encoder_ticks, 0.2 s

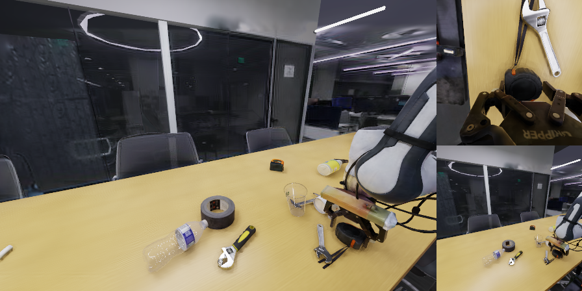R joints -30 12 6 -156 -16 169 73, 369 -134 11, 0 0 -100, 99 15 0, 81. Camera 159 391 441, 88 -37 -30, -39 -92 -2
1709,2188,2121,272,1870,3970,2875,81

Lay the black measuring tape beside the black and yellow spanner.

1714,2188,2117,271,1872,3973,2872,40
